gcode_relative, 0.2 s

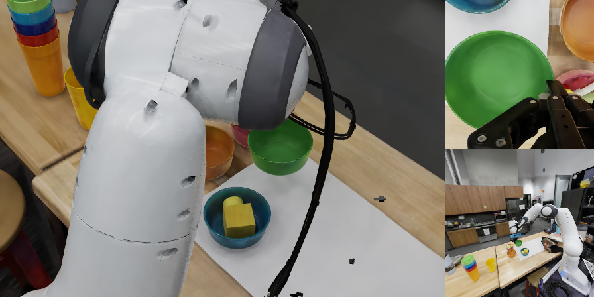R 586 218 132, 0 -4 -100, 21 98 -4, 3. Camera -161 -266 965, 56 42 -71, 60 -80 0

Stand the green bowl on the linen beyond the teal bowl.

G91 G1 X0.9 Y-3.9 Z-13.0 A0.1 B0.0 C0.2 S0.0
